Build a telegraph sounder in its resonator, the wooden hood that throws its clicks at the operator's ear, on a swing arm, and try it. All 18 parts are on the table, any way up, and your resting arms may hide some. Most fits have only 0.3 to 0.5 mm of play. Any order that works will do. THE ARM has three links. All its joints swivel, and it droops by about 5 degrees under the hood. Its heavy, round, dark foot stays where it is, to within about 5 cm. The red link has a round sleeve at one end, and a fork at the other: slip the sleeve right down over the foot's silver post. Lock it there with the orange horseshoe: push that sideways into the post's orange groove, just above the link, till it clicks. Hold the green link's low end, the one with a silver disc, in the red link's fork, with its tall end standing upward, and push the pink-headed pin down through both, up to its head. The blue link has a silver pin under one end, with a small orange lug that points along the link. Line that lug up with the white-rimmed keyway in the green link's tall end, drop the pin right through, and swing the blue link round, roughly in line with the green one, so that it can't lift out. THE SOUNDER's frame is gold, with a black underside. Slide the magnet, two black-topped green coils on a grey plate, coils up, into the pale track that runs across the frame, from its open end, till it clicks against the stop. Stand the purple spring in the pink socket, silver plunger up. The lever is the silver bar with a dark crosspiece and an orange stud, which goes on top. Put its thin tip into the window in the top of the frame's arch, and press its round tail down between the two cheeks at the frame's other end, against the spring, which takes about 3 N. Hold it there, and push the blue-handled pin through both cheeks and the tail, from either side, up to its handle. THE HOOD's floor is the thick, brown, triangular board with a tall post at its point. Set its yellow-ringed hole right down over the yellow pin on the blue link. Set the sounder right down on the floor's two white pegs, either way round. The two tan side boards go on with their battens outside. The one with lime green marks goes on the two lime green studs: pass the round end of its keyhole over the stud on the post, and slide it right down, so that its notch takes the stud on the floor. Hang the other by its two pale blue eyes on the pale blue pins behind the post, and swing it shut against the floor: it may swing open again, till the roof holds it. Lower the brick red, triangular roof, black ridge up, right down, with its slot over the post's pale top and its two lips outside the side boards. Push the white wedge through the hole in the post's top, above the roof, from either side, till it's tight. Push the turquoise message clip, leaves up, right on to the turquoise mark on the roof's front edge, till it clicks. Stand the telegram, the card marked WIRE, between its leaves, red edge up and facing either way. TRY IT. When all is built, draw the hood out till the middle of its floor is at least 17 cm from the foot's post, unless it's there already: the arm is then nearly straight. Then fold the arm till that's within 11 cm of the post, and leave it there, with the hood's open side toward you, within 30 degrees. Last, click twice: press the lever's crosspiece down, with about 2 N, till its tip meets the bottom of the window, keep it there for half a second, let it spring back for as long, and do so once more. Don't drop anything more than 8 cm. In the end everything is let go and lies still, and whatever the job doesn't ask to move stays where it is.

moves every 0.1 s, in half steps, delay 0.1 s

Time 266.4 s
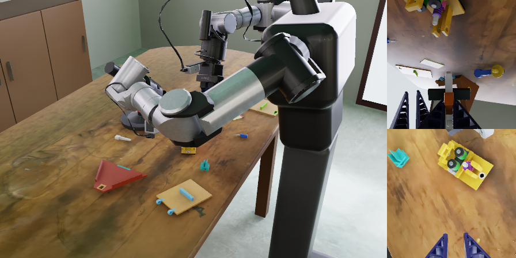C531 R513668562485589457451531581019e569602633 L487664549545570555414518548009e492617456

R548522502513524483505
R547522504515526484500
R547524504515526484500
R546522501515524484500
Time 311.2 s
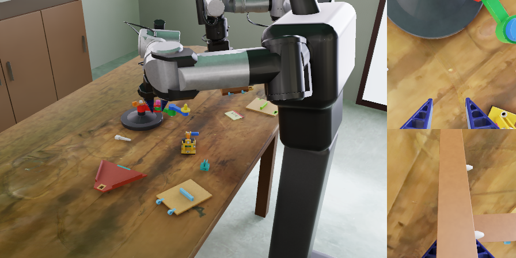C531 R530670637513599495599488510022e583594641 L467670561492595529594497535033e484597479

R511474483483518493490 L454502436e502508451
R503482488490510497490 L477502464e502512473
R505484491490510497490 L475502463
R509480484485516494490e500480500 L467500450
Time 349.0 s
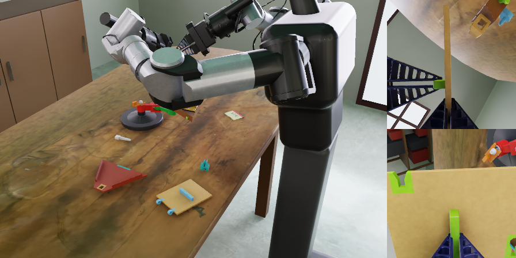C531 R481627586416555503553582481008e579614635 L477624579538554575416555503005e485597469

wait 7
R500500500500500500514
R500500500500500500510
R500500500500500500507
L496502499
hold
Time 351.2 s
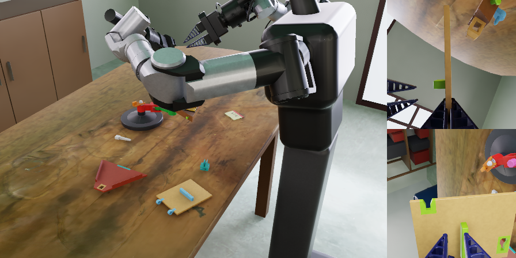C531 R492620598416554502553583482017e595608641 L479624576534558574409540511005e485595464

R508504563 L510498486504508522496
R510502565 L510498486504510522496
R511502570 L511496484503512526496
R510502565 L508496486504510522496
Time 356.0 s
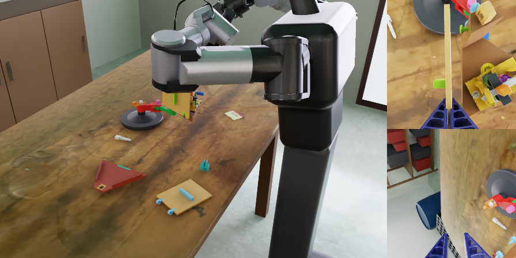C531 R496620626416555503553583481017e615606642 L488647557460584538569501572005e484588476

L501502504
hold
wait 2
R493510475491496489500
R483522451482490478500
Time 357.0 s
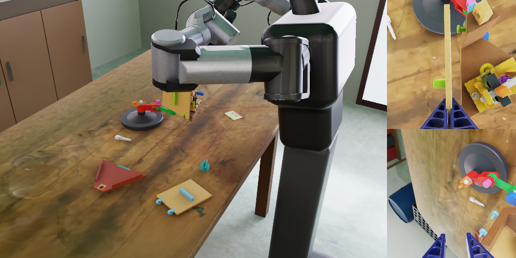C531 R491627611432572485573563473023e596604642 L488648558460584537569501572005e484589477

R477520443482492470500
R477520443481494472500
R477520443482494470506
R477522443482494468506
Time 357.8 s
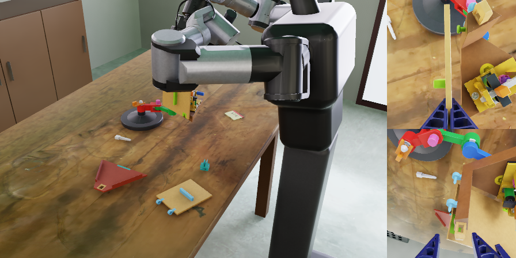C531 R484636589468586461593522471032e566602631 L488648558460584537569501572005e484589477

R494502486497498491500
R492504483495498490500
R493506481495498490500
R494504486496500493500
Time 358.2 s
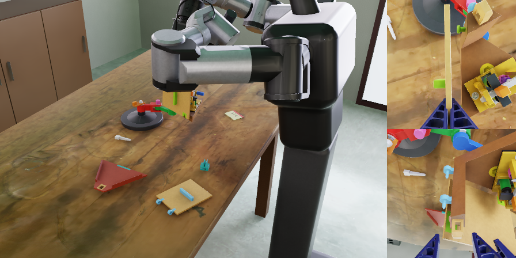C531 R482638586474587458595514472032e560601627 L488648558460584537569501572005e484589477

R495502488496498493500
R495502488496498493500
R493502488498500493500e488482492
R495502488497500495500e490480493
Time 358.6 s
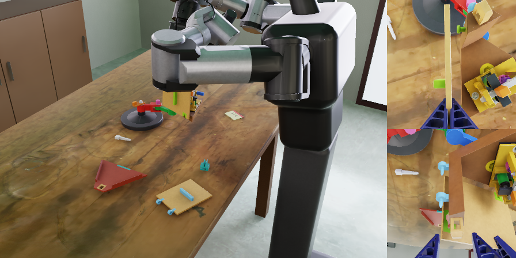C531 R482639583480587456596508472032e557599625 L488648558460584537569501572005e484589477

hold
hold
R499496502
hold
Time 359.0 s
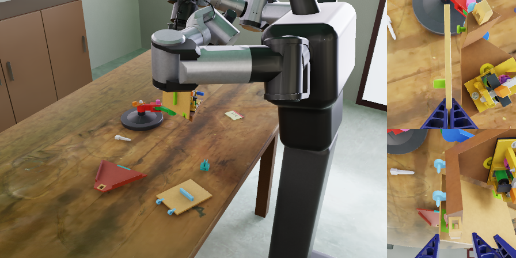C531 R481639582481587455596507472032e556598624 L488648558460584537569501572005e484589477

hold
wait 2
R496516493
R494528486
R498530485502498501500
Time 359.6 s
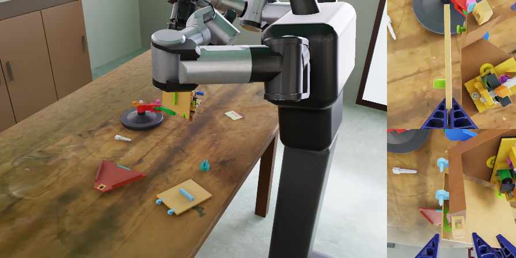C531 R480641581480587455596508472032e556599624 L488648558460584537569501572005e484589477

R500524487
R497522489
R498522491
R498518493
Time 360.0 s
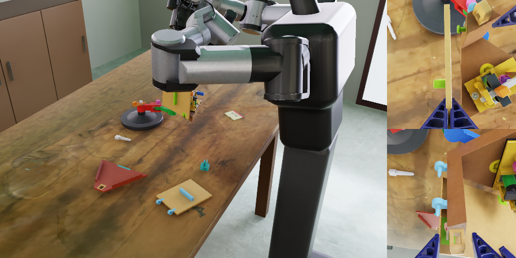C531 R480645579479587456596509473032e556601623 L488648558460584537569501572005e484589477

R500518494
R498516491
R498516491
R500514494
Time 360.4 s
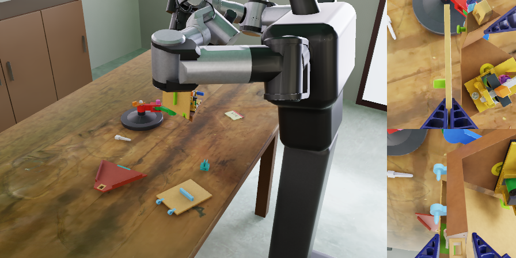C531 R479647578479587456596509473032e556602623 L488648558460584537569501572005e484589477

R501510498
R501506498
R501504498500500500468
R500504500500500500468
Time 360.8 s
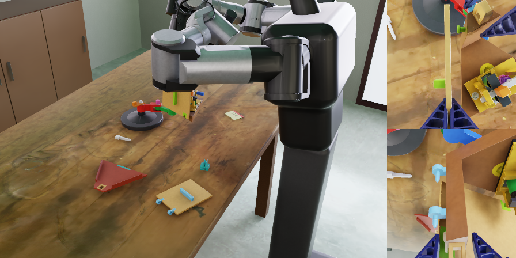C531 R479648577479587456596509473018e556603622 L488648558460584537569501572005e484589477

R502504501501500498482
R502504501501500498483
R502504501500500500483
hold
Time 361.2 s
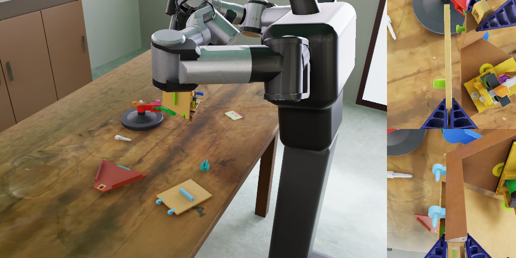C531 R479648577479587456596509473018e556603622 L488648558460584537569501572005e484589477

hold
hold
hold
L501504496502502501496
L500508494503504503496
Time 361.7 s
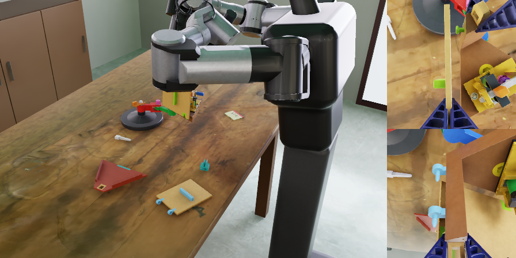C531 R479648577479587456596509473018e556603622 L488648558459583538570501572005e484589477

L503508497
L510504503
L510502507
L508500509
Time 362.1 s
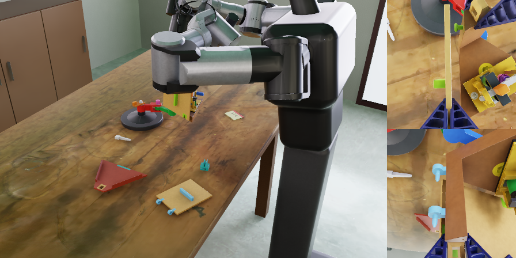C531 R479648577479587456596509473018e556603622 L489649558459582539571501571005e484589477

L508500509
L508500509
L508500509e500486513
L506500508e501484511
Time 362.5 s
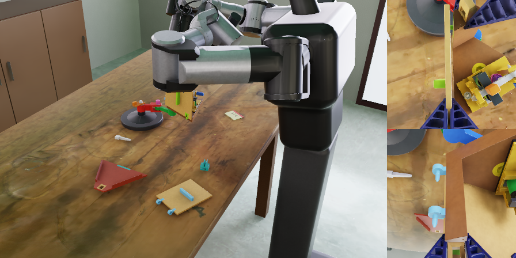C531 R479648577479587456596509473018e556603622 L491649560459582539571501571005e484589479

L505500504
hold
hold
hold
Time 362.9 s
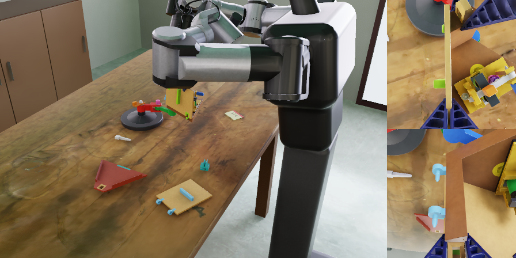C531 R479648577479587456596509473018e556603622 L491649560459582539570502571005e484588480

hold
L502506501
L502510501
L501512502
L501512502
L502512501
L502512501
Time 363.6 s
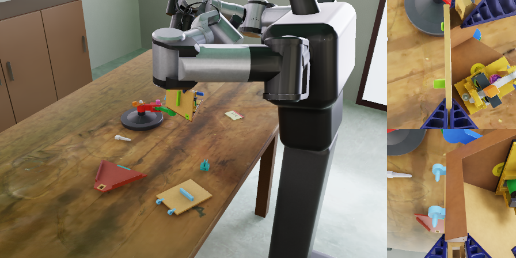C531 R479648577479587456596509473018e556603622 L491651560459582539571502571005e484589480

L500512500
L499512502
L499508502
L502504501
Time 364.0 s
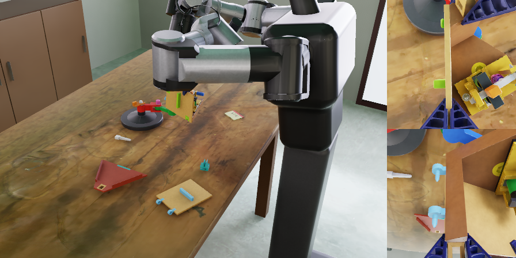C531 R479648577479587456596509473018e556603622 L491652561459582539571501571005e484590480

L502504501
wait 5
R500500500
L502502501
R500498500500500500514 L502502501501500498514
R500498500500500500512 L502502501501500498512
R500500500500500500509 L500502500500500500509
hold
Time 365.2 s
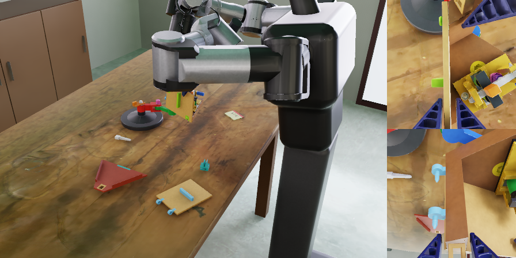C531 R479648577479587456596509473029e556603623 L491653561460582540571501571016e484590480

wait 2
R504482507 L509480490
R508468517 L518462480
R516458524 L488470469
R528462525 L456488460
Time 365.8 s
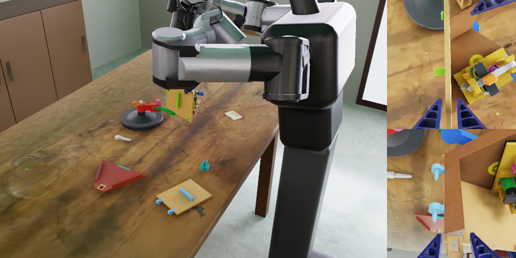C531 R481644580480587456596508473029e558601624 L492648557460582540571501570016e484588477

R522476517 L464500468
R531492514 L464508475
R547496516 L452516471
R554498522 L438520463
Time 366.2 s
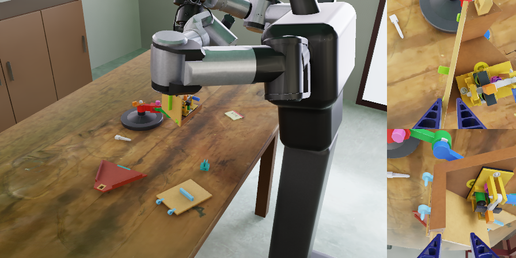C531 R489641584480587456596509473029e563601629 L482650551460582540571501570016e485586465

R532498512 L463512478
R510498503 L467516471
L461522461
Re503488505 L450528450
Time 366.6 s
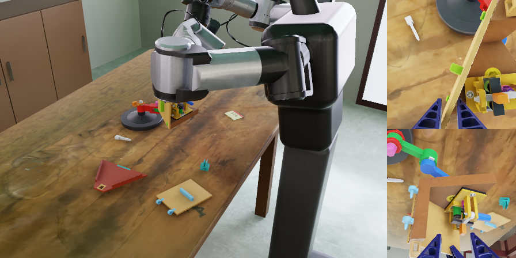C531 R493641586480587456596509473029e567601632 L474653544459582540571501570017e488586455

Re503486505 L468530445497498497500
L486536433495498496500
L495538432
L509534436492500491500
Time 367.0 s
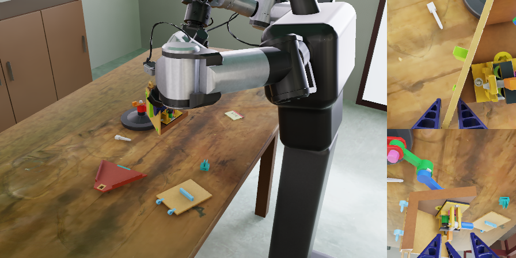C531 R493641586480587456596509473029e568600633 L469659532460583539571501571018e493584444

L523532436485502487500
L526530439483502487500e515498477
L517518465490502491500e508504486
L517516465492502493500
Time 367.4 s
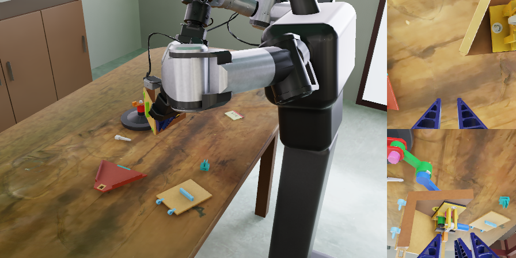C531 R493641586480587456596509473029e568600633 L474665521468590530572502569018e497583438

L524522449486502490500
L531530438483502487500
L515518463492500493500
L518518461490500491504
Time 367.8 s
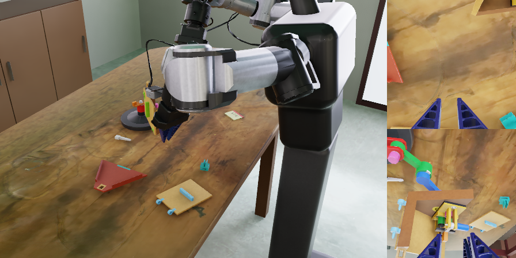C531 R493641586480587456596509473029e568600633 L478670511475594523573503568018e499581436

L526524449487502488500
L526530439483502487500
L517518463490502491500
L517516463492500491500
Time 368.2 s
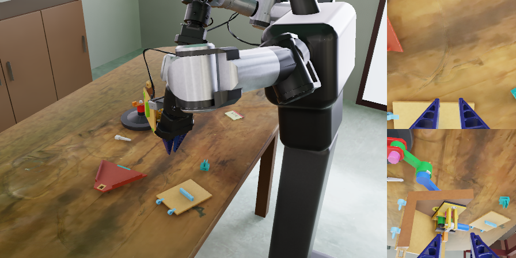C531 R493641586480587456596509473029e568600633 L483674502483597514575503567021e501581434

L524524447487502488500
L528528442485502487500
Re501490502 L515518463490500493500
Re501490502 L514514469492500493500
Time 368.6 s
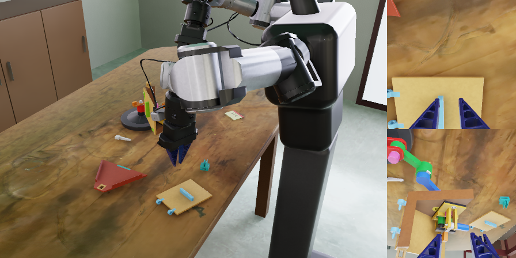C531 R493641585479587455596509473029e568600633 L487679492490599506575503566021e502580432

L515514469494502492500
L514514469493500494500
L509512476493500494500
L508508479495502494500
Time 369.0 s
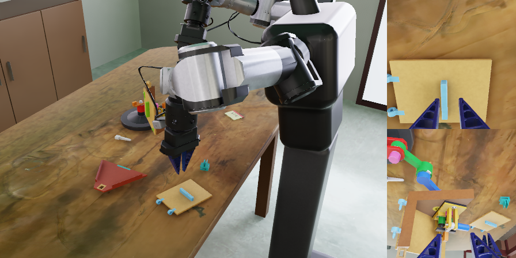C531 R492641586479587456596509473029e568599633 L490681487495600502576502565021e503580431

L506508485497500497500
L506506487497500497500
L506506487
L508506488497500497500
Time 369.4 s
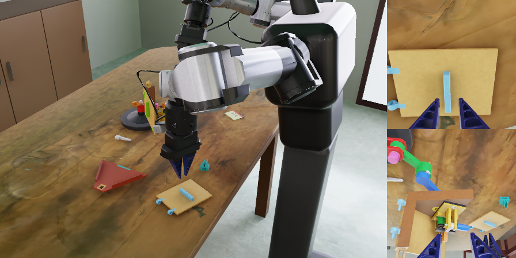C531 R493641586480587456596509473029e568599633 L491682484498600500577502564021e503580431

L506506487
L504504493
L501502496
hold
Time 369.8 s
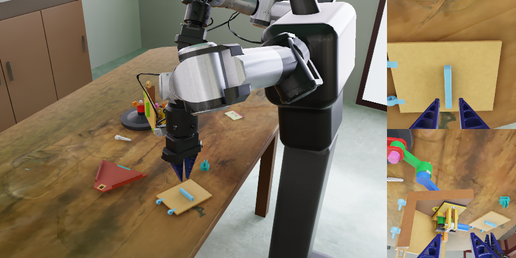C531 R493641586480587456596509473029e568599633 L492683483499600499577502564021e503581431

hold
L499518498498500499500
L499532498
L502528499
L500522500
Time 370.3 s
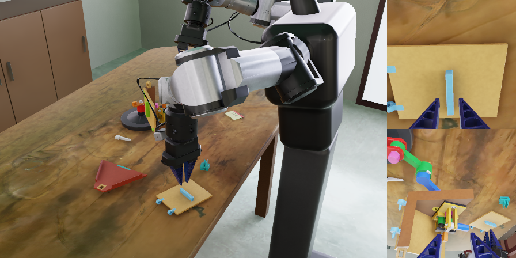C531 R493641586480587456596509473029e568599633 L492688482499600498577502564021e502583432

L500522500
L500520500
L500516500
L500514500
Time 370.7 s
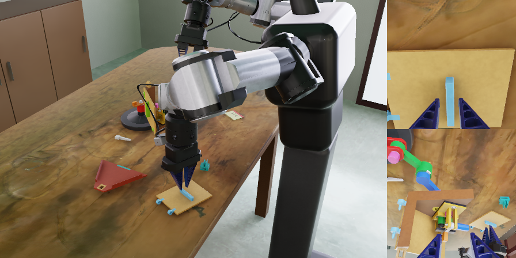C531 R493641586480587456596509473029e568599633 L491691482499600498577502564021e501585432

L500514500
L500516500
L502512501
L502506501
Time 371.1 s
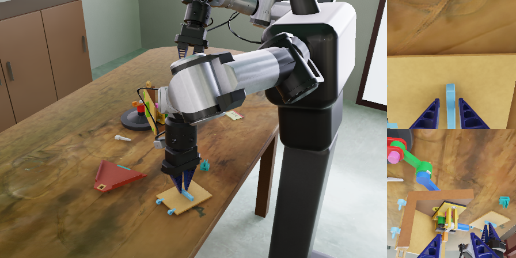C531 R493641586480587456596509473029e568599633 L491694482499600498577502564021e501587433

hold
L499502502499502502480
L499500502499502502480
L504500501500500500492
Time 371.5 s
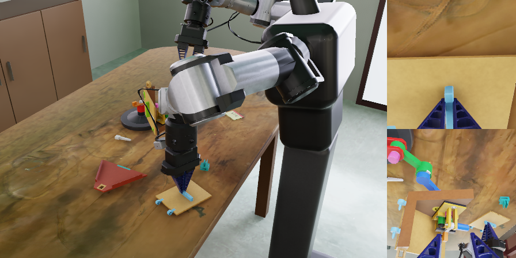C531 R493641586480587456596509473029e568599633 L491694482498600497577503563008e501587433

L502500501500500500494
L500500500500500500494
L500500500500500500494
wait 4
R503492503492514491500 L500476500
R504484507486526485500 L500452500
R503480511484528485500 L489444524505492504494
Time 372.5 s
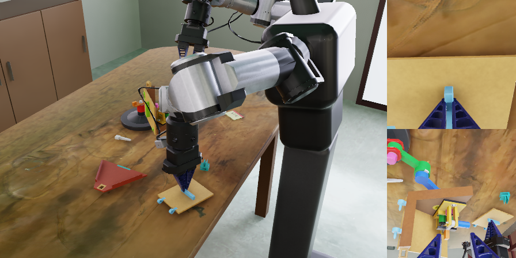C531 R493639586480586453593502464029e569598634 L492690482499600497577503564008e501585433

R505482510484526485500 L487446544510486503494
R503490509489518488500 L489460538508490502494
R503490509491516489500 L486464540510484503494
R504486507488520484500 L489460551512476502494
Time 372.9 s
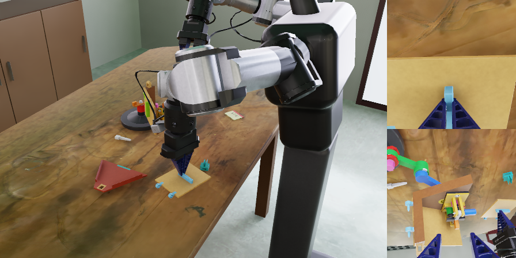C531 R494636588480583448586489450029e570598635 L491681490498600503569499572008e502581433

R504486507489518486500 L486462548512480503494
R502486507489518488495 L488462548513480504494
R502484507488522486495 L488458555515476500494
R500488506489518486500 L488462548513482500494
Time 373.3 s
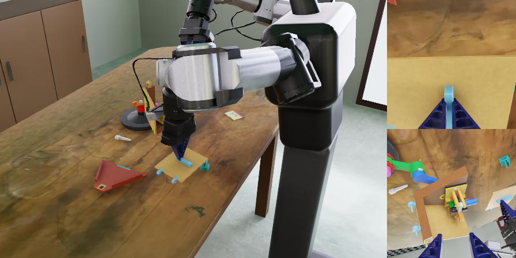C531 R494633589481581444576476440025e571597635 L489673500496599512556492583008e501580434

R498486506489518486500 L486462548512480502494
R498482506488520484500 L486456554515476500494
R501484504489516486500 L487460550515480500494
R499484504489518486500 L488462548515480500494
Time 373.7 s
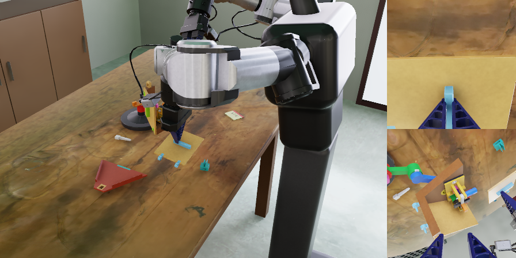C531 R494630590482578440565464433024e571596636 L486665510493598520542484589008e500579436

R499482504488520484500 L488458555515478498494
R497484503489516486500 L487462550513482498494
R497484503490516485500 L488462548513480498494
R497482503487518481500 L486456554516476496494
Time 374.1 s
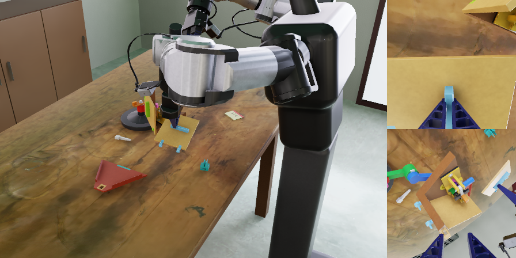C531 R493626590482575436550451429024e571595636 L484658520492596528527475593008e498579438

R498486501490516485500 L488460548515482498494
R498488501490516485494 L488460548514482496494
R496484501489516482494 L488456555516478494494e486514519
R496488501490514485500 L487460550514480496494e487512515
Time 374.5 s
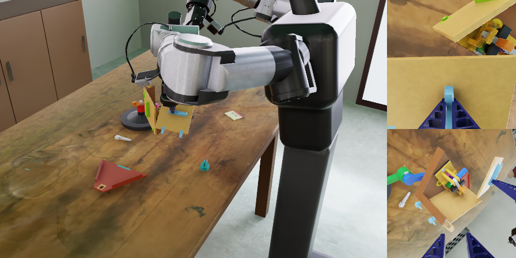C531 R493623591483571432535440428019e570593635 L482649531490592537512464592008e496579441

R494480498489514486500e494480498 L490464547514482496494
R492474500490514485500e491474495 L488458553516478494494
R490476505494512486500 L488460548514482494494
R487460502496506493500 L489462545514484494494
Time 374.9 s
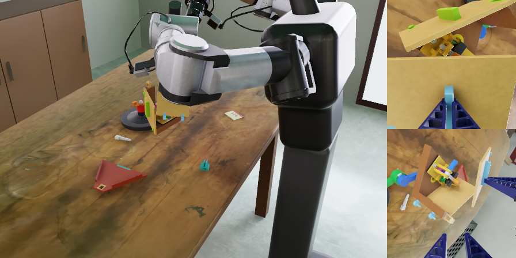C531 R491618591483569429521432429019e568589634 L480642541488589545497455589008e493581445

R479442502 L488462547514482494494
R475430501 L490460549514482494494
R484456499 L493472531509490497494
R494486500 L491470537512488495494
